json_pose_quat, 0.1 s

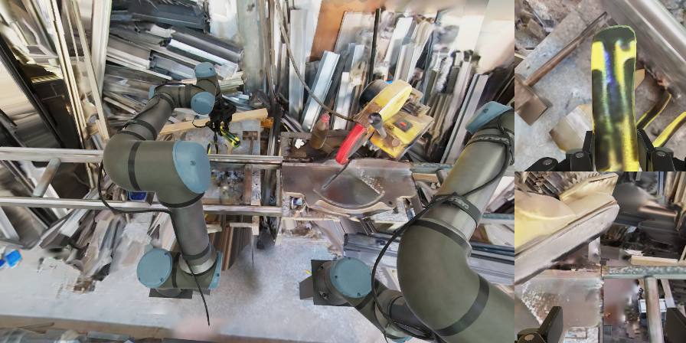R 376 -690 419, 47 0 -88, 0 -100 0, 88. L 609 167 144, -12 -11 -99, -74 67 1, 38. Camera -101 -21 1034, 49 2 -87, 4 -100 0
{"right": {"position": [0.376, -0.690, 0.419], "rotation": [0.000, -0.970, 0.001, -0.243], "gripper": 0.088}, "left": {"position": [0.609, 0.167, 0.144], "rotation": [0.078, 0.407, -0.910, 0.028], "gripper": 0.038}}

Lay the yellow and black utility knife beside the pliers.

{"left": {"position": [0.634, 0.238, 0.111], "rotation": [0.088, 0.237, -0.967, 0.017], "gripper": 0.000}}
